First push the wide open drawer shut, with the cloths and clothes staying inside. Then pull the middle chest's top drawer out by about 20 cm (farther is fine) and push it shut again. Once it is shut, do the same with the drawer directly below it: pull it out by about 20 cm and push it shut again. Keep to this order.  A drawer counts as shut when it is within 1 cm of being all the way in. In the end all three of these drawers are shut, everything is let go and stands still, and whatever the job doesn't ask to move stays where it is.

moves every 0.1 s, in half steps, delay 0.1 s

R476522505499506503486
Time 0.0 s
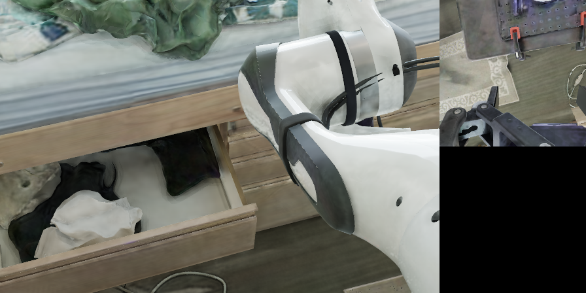C551 R552671358521594474403523506084e549588257

R454544511496514506486
R416580519495524512465
R389606527491532513475
R371628532488536517460
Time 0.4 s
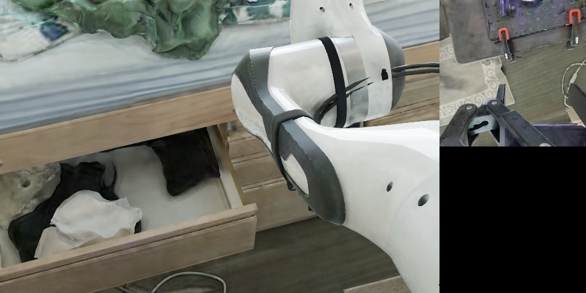C551 R545677359515595472403519512066e548586261

R364638535486538518460
R362644536485538519460
R362644536485536520460
R364646535486534522465
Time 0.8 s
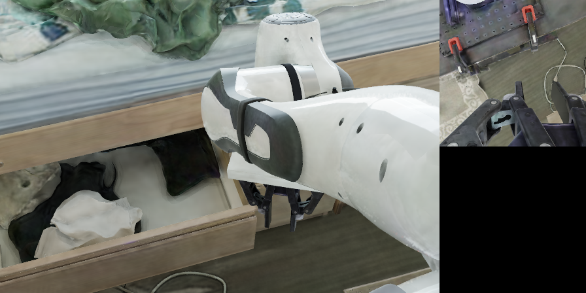C551 R523700364498594466405509530025e546581282

R366648536486532522474
R368650535490528525484
R369654537491524527493
R374658534494524529500
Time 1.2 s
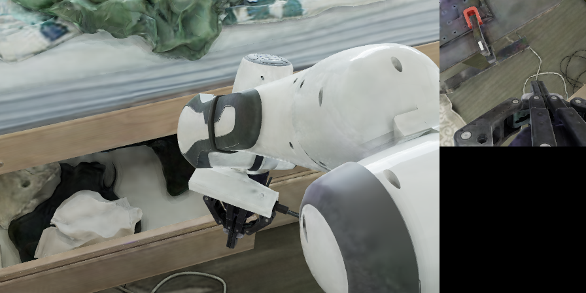C551 R504722368481591464410499543000e542582305

R379664530499522534500
R390672520507526537500
R399678511513528540500
R420660510518530538500
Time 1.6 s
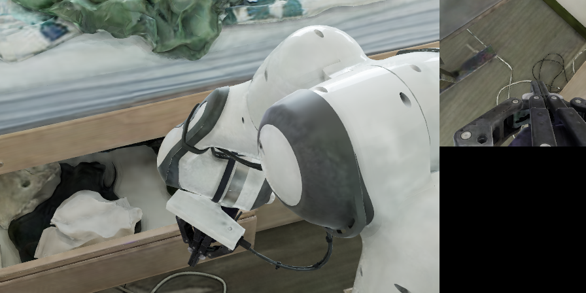C551 R486746370460587470419481555000e537591329

R446622508516526528500
R460600517517526525500
R464578522516524523500
R460564546520530523500
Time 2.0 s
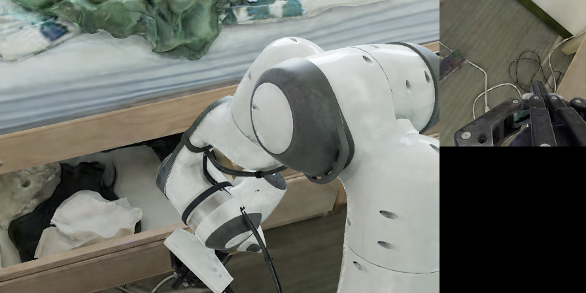C551 R479763368446582484430467563000e538604348

R465548548518526518500
R461548570524534517500
R461532585523534515500
R462520601525534515500
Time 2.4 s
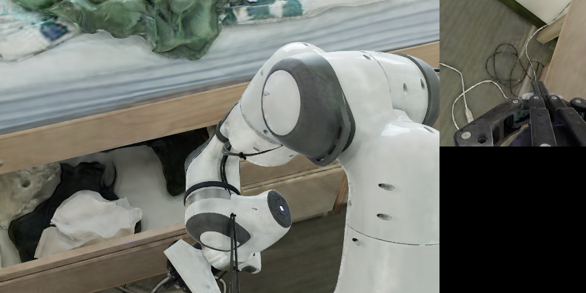C551 R474769375436577501446454570000e540613356

R472510594523524511500
R479504579520516508500
R483502562517510507500
R487502551514508506500
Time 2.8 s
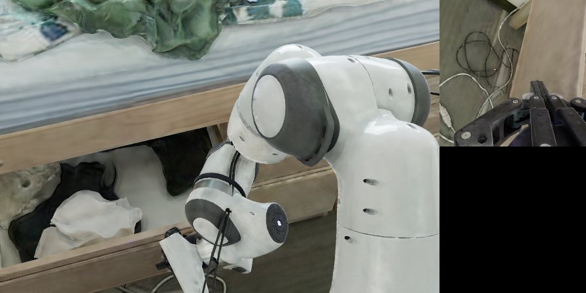C551 R470770385433573514455446571000e539616358

R487502551515508508500
R484502559518510509500
R476500587525512515500
R470498612531512518500
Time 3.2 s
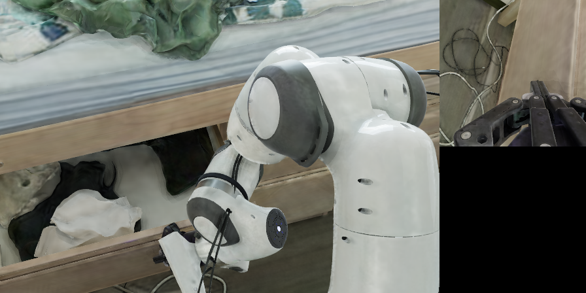C551 R468770389430569520460439569000e538618359

R459496649539512525500
R452494677548512530500
R446494700551516531500
R444492714552520530500
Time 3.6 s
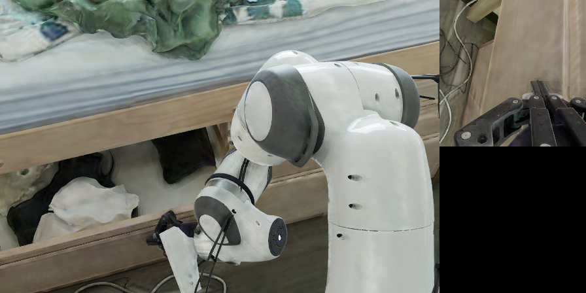C551 R464770402424557531470426560000e537622362

R442492724552522530500
R441490727552524528500
R441490722548526526500
R442488715547526524500
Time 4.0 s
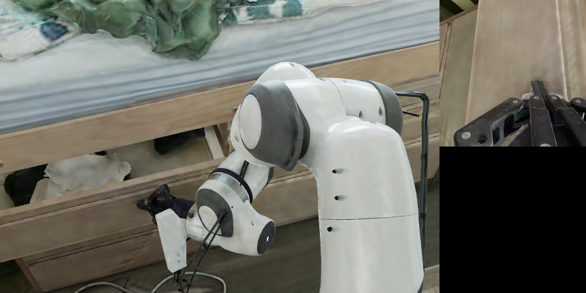C551 R455769430420534550488410542000e535637368

R449488696542526522500
R453488678538524519500
R463490652532520516500
R469490628527518514500
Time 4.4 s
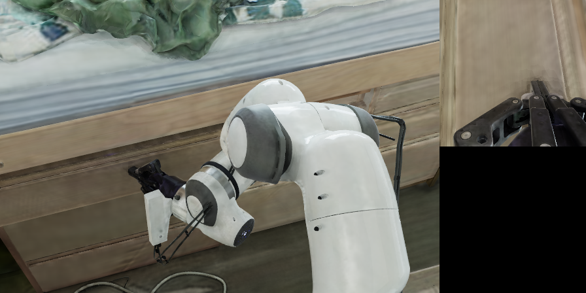C551 R448769451423518562500404528000e532650370

R478490602520514510500
R485490583518512509500
R491492560513510505500e496546500
R495492545511508504500e500532500
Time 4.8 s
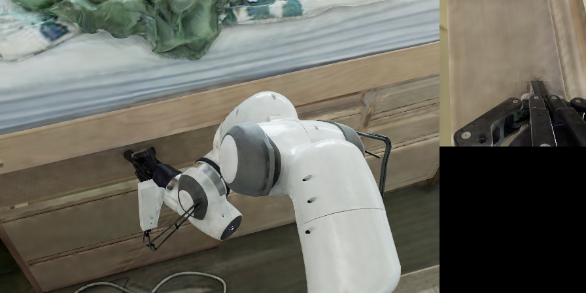C551 R445768461425510566505402521000e530659371

R499492534508506503500
R501492529505506502500
R502490528505506502500
R503488525505506502500
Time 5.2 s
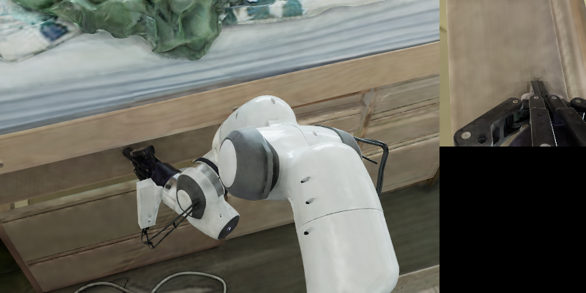C551 R444769462426509566506402520000e529661371

R503488525505506502500
R503488525505506502500
R503488525505506502500
R504488522504504500500
R505488520
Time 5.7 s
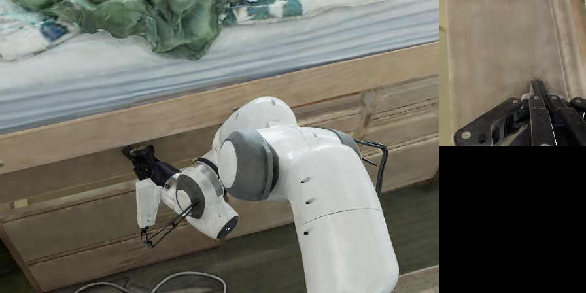C551 R444769463426509567506402519000e529662371

R505488520
R505488520
R505488520
R505488520
R505488520
R505488520
R505488520
R505488520
R525490497500502496533
R546492471496502491533
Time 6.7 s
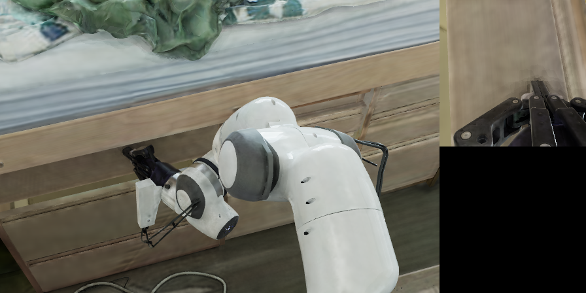C551 R444769463426509567505402519001e530661371

R595498449493502481531
R637502429489500472521
R675508430488502466513
R697512440489502463500
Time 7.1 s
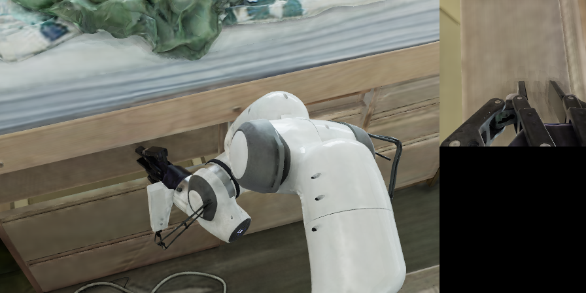C551 R459772460429517569497402521032e536656371

R705512456489504463500
R703514468490506465500
R696512482488510470500
R690512492487512473500
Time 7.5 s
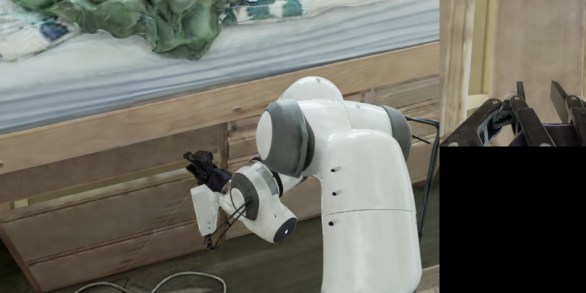C551 R487776460437528572485404524033e544648372

R673512509485516478500
R658514523483520484500
R613522541484518490500
R575530559487518495500
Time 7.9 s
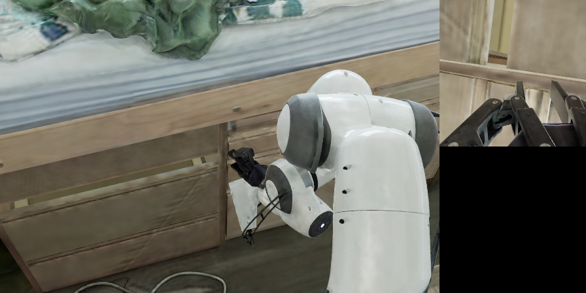C551 R516779465450539577477408531033e551646371

R534536561488514499500
R507544556491510500500
R496542533491506500500
R496534515493504499500
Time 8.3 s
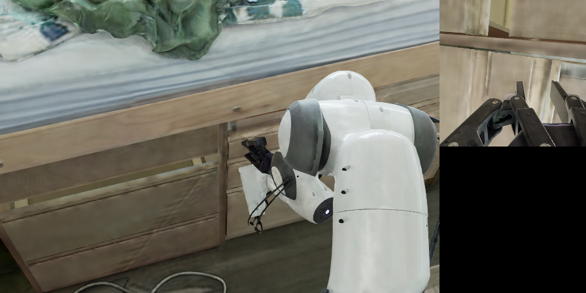C551 R521781474454541579478409534033e551649372

R499524503493502499500
R505516496493502499500
R508510494493502499500
R507508492494502501500
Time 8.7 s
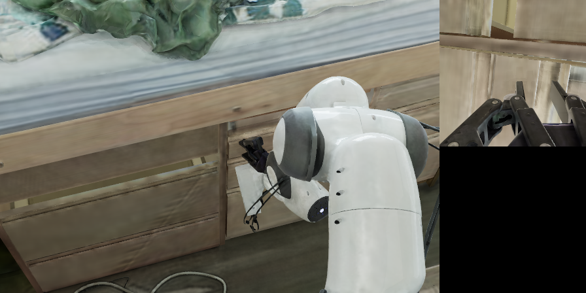C551 R520784476455541579478409535033e550653372

R505506493
R501504493
R499502494
R500500496
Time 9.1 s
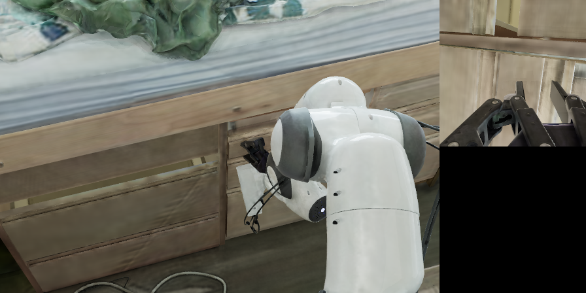C551 R520784476455543578479410537033e549653372

R500498496
R503498496
R503498496
R501498497
R501498497
R501498497
R499496498
R499496498
R500496500
R500496500
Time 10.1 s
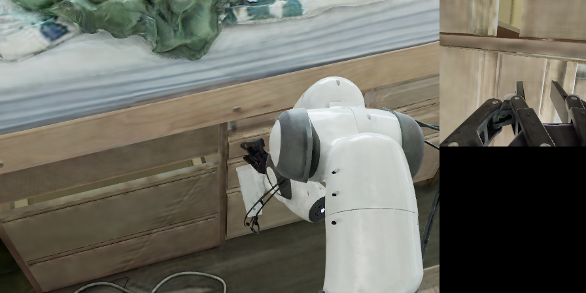C551 R520785475455543578479410538033e548654372

R493500512
R485506525
R484512535
R483520542
R483526539
R486532536
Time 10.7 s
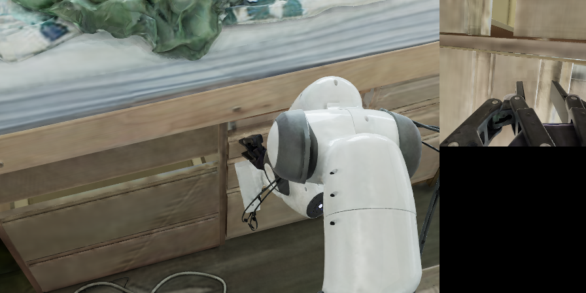C551 R519784479455543579479410537033e548655373

R490530525
R494528519
R495524513
R497520512
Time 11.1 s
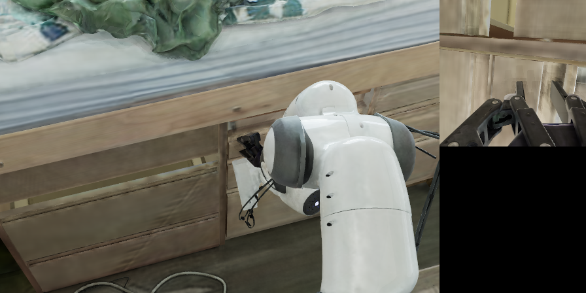C551 R518786481455542579479409537033e547658373

R496518511
R496516511
R495514509
R494510505
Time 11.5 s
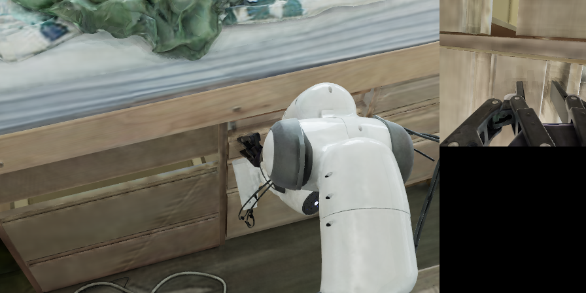C551 R518787482456543579479410537033e547660373

R496506502
hold
hold
hold
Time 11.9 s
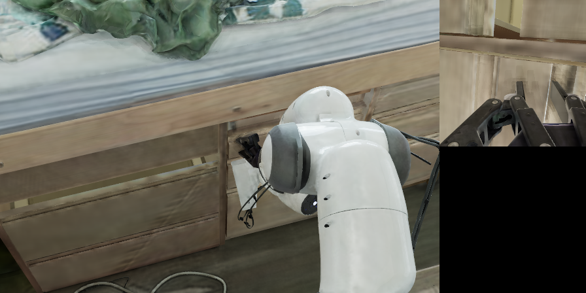C551 R517788482455543578479410537033e546661373

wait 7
R503500496
R502504495
R503508492
R502512490
R504518485
R504524480
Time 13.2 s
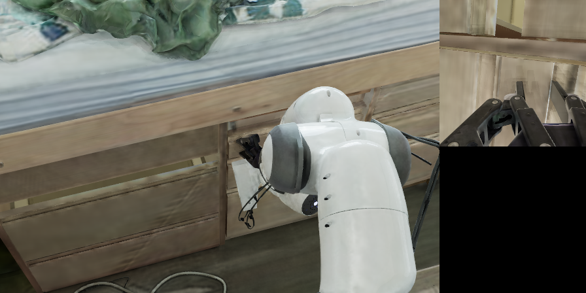C551 R518789482455543578479410538033e546661373

R509528460497498499500
R517530438496498497500
R526536403490496494500e530466499
R535540372486494489500e537450498
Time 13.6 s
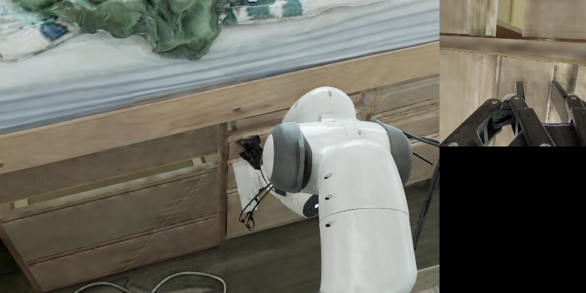C551 R518789480455542578480409537033e547660373

R545540340482492486500
R551542317479490484500
R556542299476490483500
R557542288473490482500
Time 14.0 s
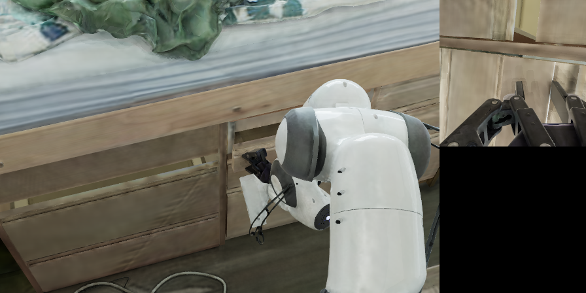C551 R522789467453547575476412540033e551652372

R558542285472490480500
R558540285472488480500
R554538300477488480500
R549536314481490483500e503456488
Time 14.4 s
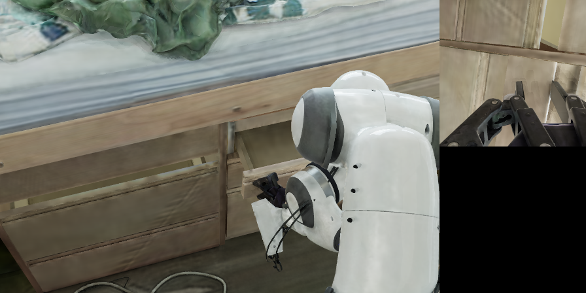C551 R529789442454557567469418548033e556640370

R540534345484492486500e500472491
R533532371488494490500
R517526425491496491500
R506522471494496492500
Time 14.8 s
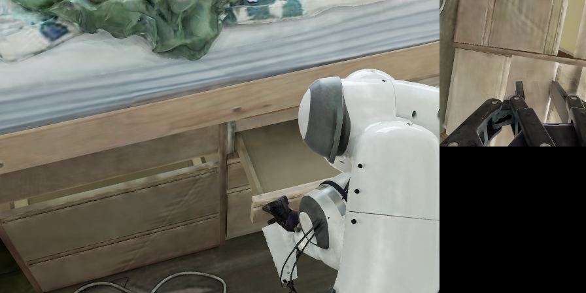C551 R534789426454562564466421552033e557634368

R496516497497496493500
R495510512498496492500
R495510512498496492500
R495510512499496494500
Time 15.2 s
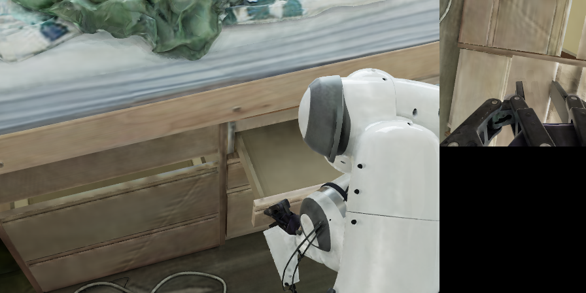C551 R534789426455563563465422552033e557633367

R495510512
R494510510
R494510510
R494510510
R494510510
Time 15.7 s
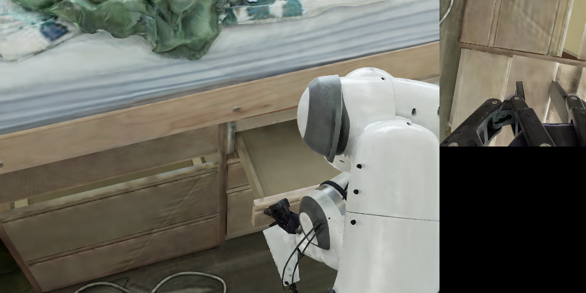C551 R534789426455564563464423553033e556633367

R494510510
R495512507
R496512506
R499512503
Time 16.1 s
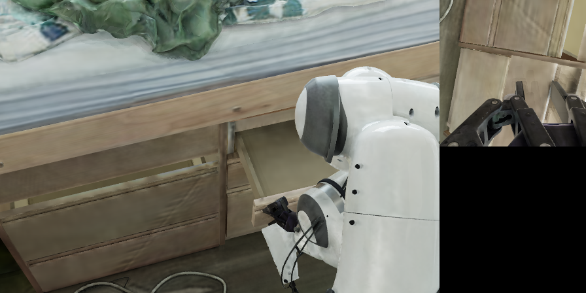C551 R533789427455564562463423552033e555633367

R500512500
R500512500
R500512500
R500512500
R500512500
R500512500
R500512500
R500512500
R500512500
R500498500
R501484502
R494482521503502501500
R488480539505502502500
R479480579510506506500
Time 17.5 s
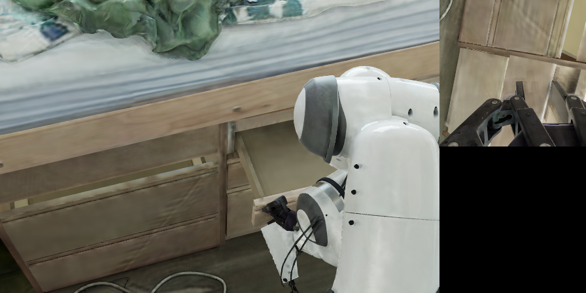C551 R533789428455564562462423552033e555634368

R467480616514508511500
R455480660519512515500
R447480688522514518500
R444480701524516517500
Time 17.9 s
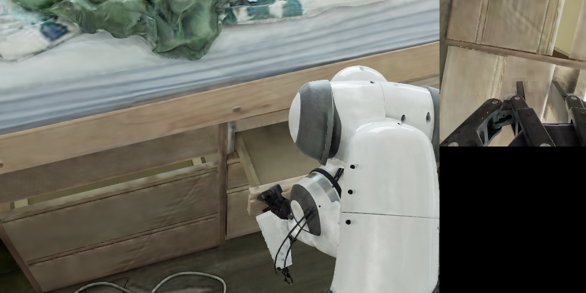C551 R530789439454560565465420549033e553638369

R442480702525516519500
R448480685524516517500
R456482670521514516500
R469484642516512514500
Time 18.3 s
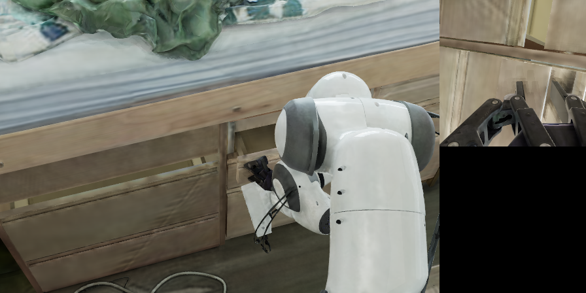C551 R521788466454549574472413541033e549649372

R478486620512510512500
R487486593509510509500
R493488572505508506500
R497488557503508505500
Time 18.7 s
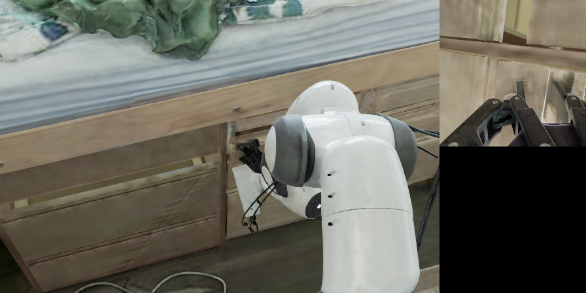C551 R517788478454545576475411538033e547658373

R500488547503506505500
R501486539503506505500
R504484536503506505500
R504482531503506505500
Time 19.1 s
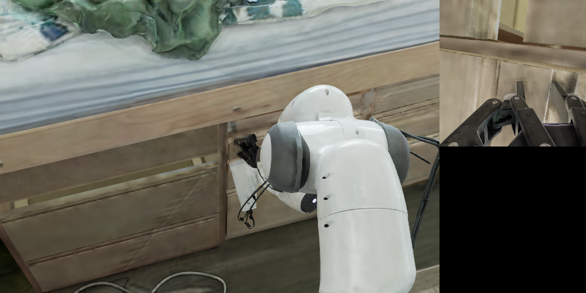C551 R516789482455545577475411538033e546661373

R505484529503506505500
R506484526503504505500
R507484523503504505500
R509480514503504505500
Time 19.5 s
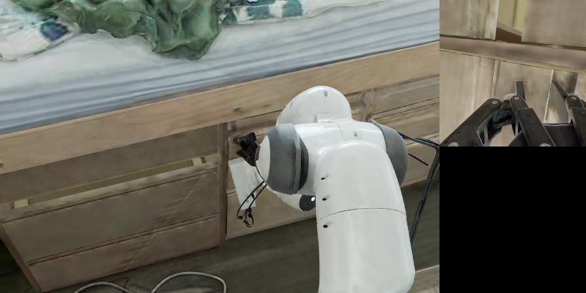C551 R516788482455545577476411538033e546661373

R512478503503504505500
R517474489503504505500
R521472474503504505500e535458499
R526470456503504505500e541444498
R530468443503504505500
R531480436
R529490437
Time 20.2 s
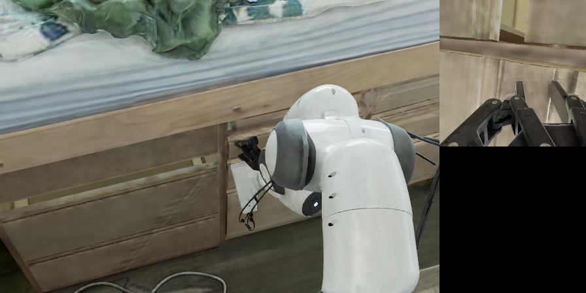C551 R517789478454545577477411539033e548660373

R521514452501504502500
R516534470499506498500
R510554493496510497500
R507574510495512494500
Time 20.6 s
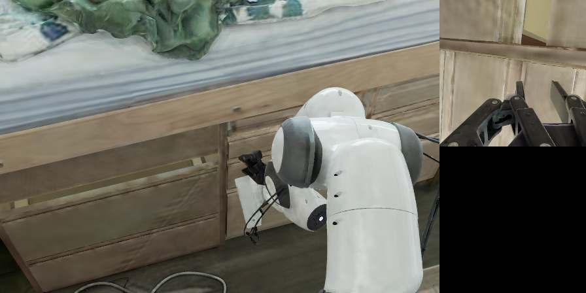C551 R519795471455547576477412541033e550660373

R501578530492512493500
R499576547492510493500
R498562559496508495500e480606485
R500548564499508498500
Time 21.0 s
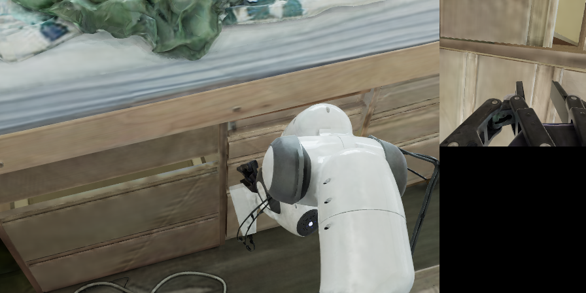C551 R518808472460554574474416547033e546672372

R503534561501508502500
R505526556502506504500
R505518547502504504500
R506510539
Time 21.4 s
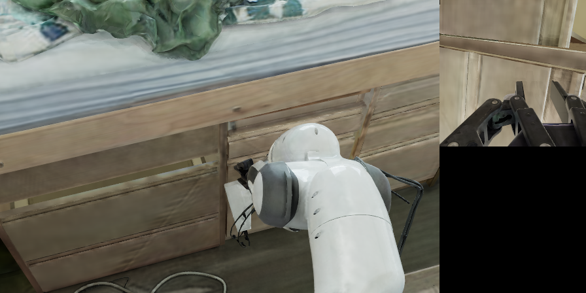C551 R517813478461554574474416548033e543683370

R506504530
R507498523
R509494518
R511492517
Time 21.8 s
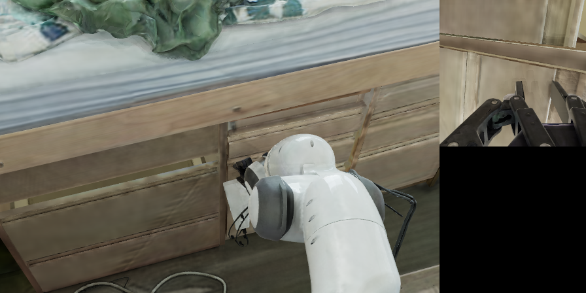C551 R516815480461554575474416547033e542688368

R511492517
R511492517
R511492517
R511492517
R511492517
R511492517
R511492517
R511492517
R511492517
R512490507
R513486500
R512486503
R512484507
R512486510
R511488513
R510490515
R511492517
R510492515
R510492515
R510492515
R510492515
R510492515
R510492515
R511492517
R511492517
R511492517
R511492517
R510492515
R510492515
R511492517
R512488503
R517484489
R518480487
R519474484
R517470489
R514466497504504503500
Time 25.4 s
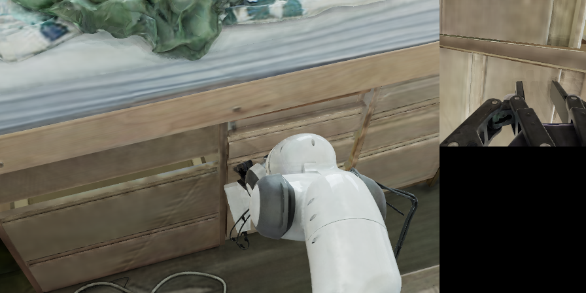C551 R517816478461555574474416548033e543687368

R512466503504504503500
R511468504504504503500
R511470504504504503500
R512472503504504503500
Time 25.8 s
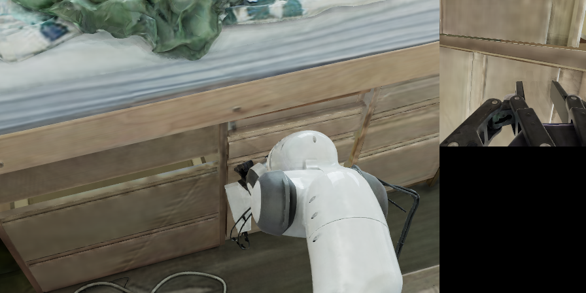C551 R517815478461554575474416548033e544685369

R513478498
R508490489
R503504483
R498512481
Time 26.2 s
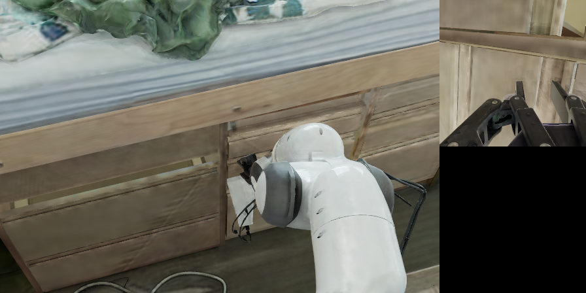C551 R519810480462553576476415547033e545682370

R496512487
R495508494
hold
R500500504
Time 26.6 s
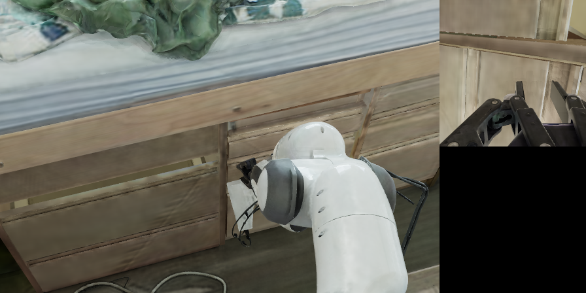C551 R519812477462553575476416548033e545681370

R501500506
R501500506
R501500506
R501502506
R502502504
R501504502
R500506500
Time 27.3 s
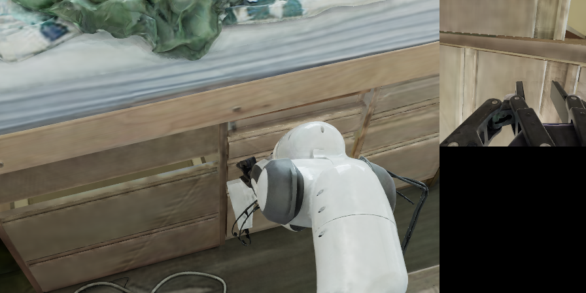C551 R519811478462553576476415547033e545681370

R500506500
R499508507
R495510513
R495514518
R494518519
